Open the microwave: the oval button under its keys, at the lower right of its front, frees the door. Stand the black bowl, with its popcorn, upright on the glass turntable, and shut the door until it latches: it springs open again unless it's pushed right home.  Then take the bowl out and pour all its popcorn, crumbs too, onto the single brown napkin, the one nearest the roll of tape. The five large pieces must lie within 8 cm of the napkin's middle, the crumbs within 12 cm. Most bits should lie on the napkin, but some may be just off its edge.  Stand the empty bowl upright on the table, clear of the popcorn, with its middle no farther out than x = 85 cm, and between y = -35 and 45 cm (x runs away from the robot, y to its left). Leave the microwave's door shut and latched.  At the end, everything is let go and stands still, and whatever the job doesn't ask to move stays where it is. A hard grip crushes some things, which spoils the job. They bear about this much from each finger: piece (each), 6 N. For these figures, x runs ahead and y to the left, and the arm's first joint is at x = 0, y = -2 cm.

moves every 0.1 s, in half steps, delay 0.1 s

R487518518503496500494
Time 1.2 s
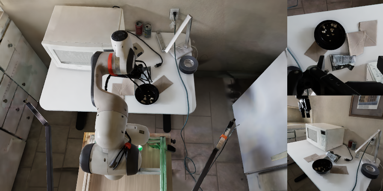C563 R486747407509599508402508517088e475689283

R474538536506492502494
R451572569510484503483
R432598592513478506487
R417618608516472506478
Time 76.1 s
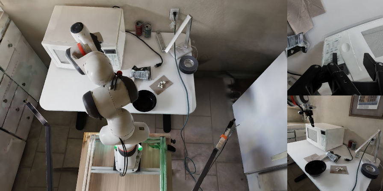C563 R426773459507597524407498538054e472678339

R501512474490502499531
R500508476490502499522
R499504480492500501513
R496502486493500499500
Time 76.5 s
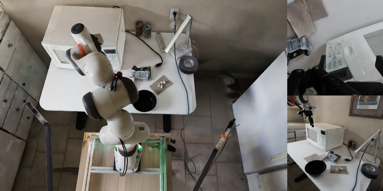C563 R427774457508597521408499538086e472678338

R497498492
R497496497
R497494503
R499494504
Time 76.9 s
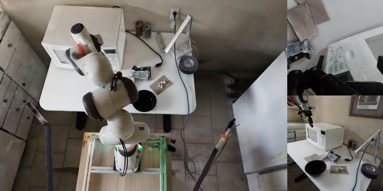C563 R427775455508598519408500538089e472678338

R500496503
hold
hold
hold
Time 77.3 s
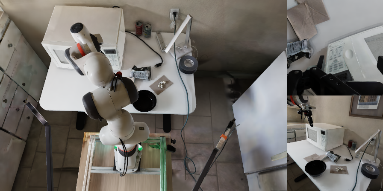C563 R427774455508598519408500538089e472678338

hold
hold
hold
hold
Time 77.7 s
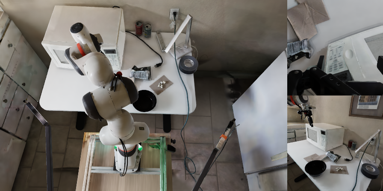C563 R427774455508598519408500538089e472678338

hold
hold
hold
hold
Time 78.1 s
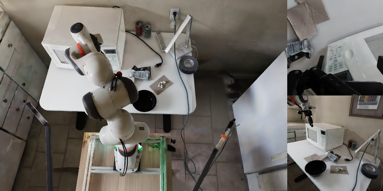C563 R427774455508598519408500538089e472678338

hold
hold
hold
hold
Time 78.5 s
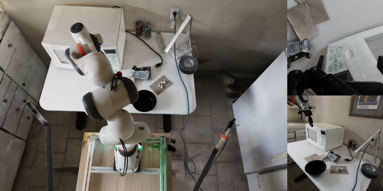C563 R427774455508598519408500538089e472678338

done
